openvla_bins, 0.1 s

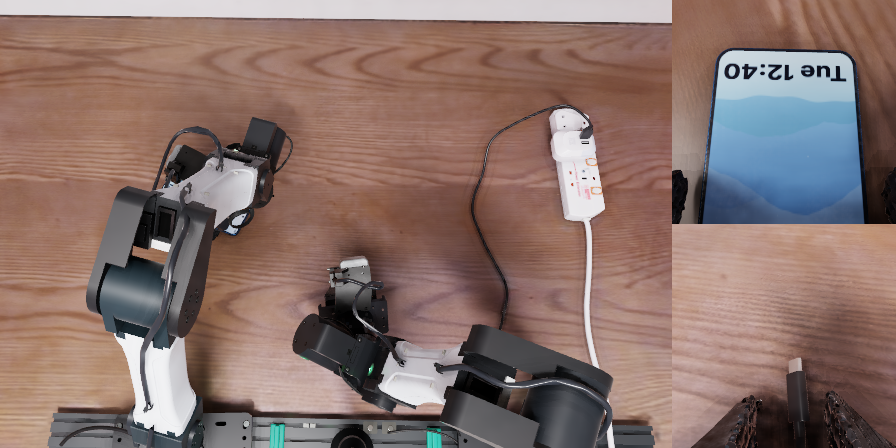R 17 99 914, -11 -52 85, 99 -13 5, 30. L -229 -46 960, -59 2 81, 42 -85 32, 92. Camera 910, 0 -33 -95

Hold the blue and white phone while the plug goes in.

128 128 128 128 128 128 83 128 128 128 128 128 128 255
